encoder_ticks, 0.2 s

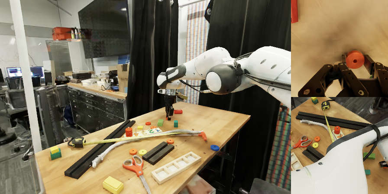R joints -19 58 -9 -53 14 111 -81, 732 -289 13, 3 7 -100, -79 61 2, 36. Camera 130 478 406, 71 -66 -24, -69 -73 -4
1837,2713,1951,1442,2202,3310,1127,36

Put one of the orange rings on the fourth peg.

1834,2719,1952,1456,2205,3310,1131,16
